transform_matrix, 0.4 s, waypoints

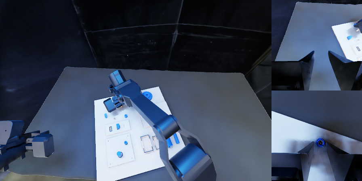R 483 97 24, 39 28 -88, 58 -82 0, 27. L 259 338 154, 67 2 -75, 4 -100 0, 31. Camera 173 -18 561, 57 7 -82, 6 -100 -4
right matrix: 0.717 0.576 0.393 0.483 0.504 -0.818 0.278 0.097 0.482 -0.001 -0.876 0.024; gripper: 0.027
left matrix: 0.745 0.039 0.666 0.259 0.032 -0.999 0.023 0.338 0.667 0.004 -0.745 0.154; gripper: 0.031

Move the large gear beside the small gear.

right matrix: 0.713 0.577 0.398 0.483 0.502 -0.817 0.285 0.096 0.490 -0.003 -0.872 0.033; gripper: 0.028
left matrix: 0.744 0.040 0.667 0.259 0.031 -0.999 0.024 0.339 0.668 0.003 -0.744 0.154; gripper: 0.032
